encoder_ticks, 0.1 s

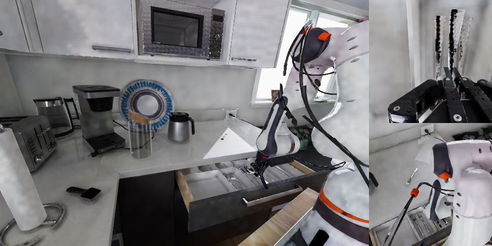R joints -38 32 3 -149 -15 187 -11, 368 -218 -107, 11 -2 -99, 18 98 0, 8. Camera -39 530 437, 82 -48 -32, -49 -87 4
1615,2410,2079,357,1873,4180,1923,8

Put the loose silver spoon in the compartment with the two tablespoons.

1647,2462,2056,371,1878,4231,1928,0
